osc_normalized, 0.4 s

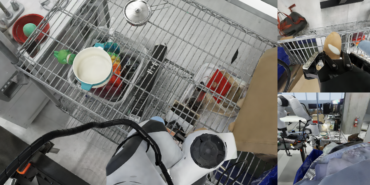R 598 -237 18, 14 -1 -99, 8 100 0, 56. Camera 422 -152 953, 24 16 -96, 55 -83 0

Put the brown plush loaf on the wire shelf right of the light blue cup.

[-0.002, 0.003, 0.148, 0.000, 0.000, 0.000, -0.99]
